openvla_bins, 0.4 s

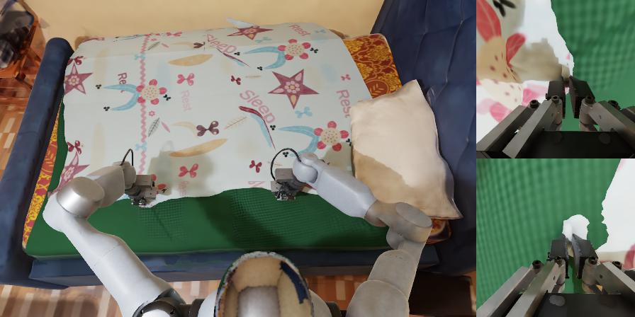R 186 165 1349, -16 46 87, -3 -89 46, 9. L -400 194 1382, 3 48 88, 2 88 -48, 9. Camera 1519, -8 -46 -89

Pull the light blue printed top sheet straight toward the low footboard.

126 142 116 129 128 128 0 127 143 116 129 128 128 0
